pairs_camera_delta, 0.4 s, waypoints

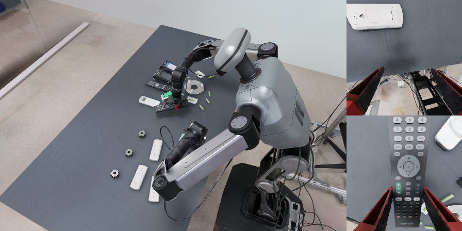R 15 -63 1478, -9 67 74, -23 -73 64, 50. L 123 179 1235, 6 48 87, 48 -78 40, 100. Camera 1167, 0 -64 -76

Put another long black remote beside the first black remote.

R: position x=-91 y=-89 z=+70 rotation rx=+0.8 ry=+19.1 rz=+23.0 grip=-41
